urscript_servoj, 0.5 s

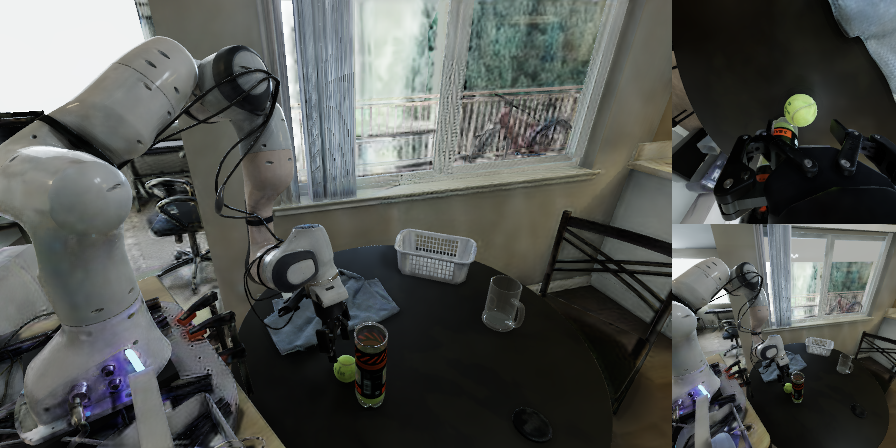R joints 20 58 -18 -134 10 188 63, 416 -101 93, 0 -29 -96, 89 44 -13, 88. Camera 9 -575 776, 58 68 -45, 74 -67 -4
servoj([0.3425, 1.0140, -0.3152, -2.3361, 0.1740, 3.2762, 1.1063])
rq_move(0)

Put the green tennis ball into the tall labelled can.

servoj([0.2694, 1.1522, -0.2777, -2.2133, 0.1602, 3.3095, 1.1090])
